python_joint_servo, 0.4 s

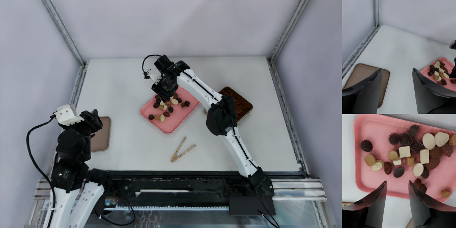R joints 39 142 141 -65 -10 -19, 411 48 115, 20 38 -90, 87 -49 -1, 35. L joints -13 17 37 -23 -26 -13, 214 328 303, 97 23 -6, 23 -95 21, 53. Camera -171 -3 957, 50 3 -87, 0 -100 -3
right.servo_j([0.676, 2.482, 2.458, -1.141, -0.172, -0.335])
right.gripper.move(0.035)
left.servo_j([-0.231, 0.301, 0.639, -0.406, -0.457, -0.221])
left.gripper.move(0.053)

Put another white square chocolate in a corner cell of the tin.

right.servo_j([0.663, 2.260, 1.889, -0.650, -0.236, -0.329])
right.gripper.move(0.034)
left.gripper.move(0.054)
